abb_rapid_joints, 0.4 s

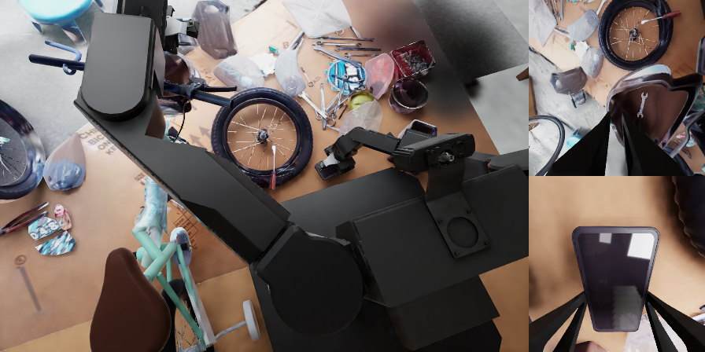R joints -23 21 55 -65 1 56 49, 313 -148 41, -3 -1 -100, 99 16 -3, 76. L joints 100 -31 -102 47 -31 -72 49, 615 314 521, 18 -19 -96, -86 45 -25, 17. Camera 36 256 1075, 29 -10 -95, -31 -95 0
T_ROB_R: MoveAbsJ [-23.4,20.9,55.1,-65.2,1.2,56.1,49.0], vmax, fine, tool0;
T_ROB_R: g_MoveTo 76.1;
T_ROB_L: MoveAbsJ [100.3,-30.9,-101.9,47.2,-31.2,-72.2,48.7], vmax, fine, tool0;
T_ROB_L: g_MoveTo 17.1;

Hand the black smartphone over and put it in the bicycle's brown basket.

T_ROB_R: MoveAbsJ [-28.5,24.7,54.8,-73.7,0.7,62.9,40.8], vmax, fine, tool0;
T_ROB_R: g_MoveTo 34.7;
T_ROB_L: MoveAbsJ [100.5,-34.7,-97.2,58.2,-29.4,-70.4,42.4], vmax, fine, tool0;
T_ROB_L: g_MoveTo 20.2;
